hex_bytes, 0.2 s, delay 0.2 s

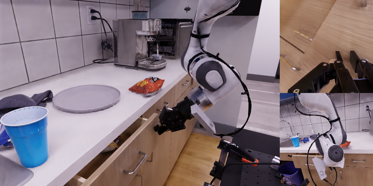R 73 410 660, -75 66 -1, -63 -73 -27, 21. Camera 317, 0 36 93, 100 0 0

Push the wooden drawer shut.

7AB8398AA7ED779823C0B
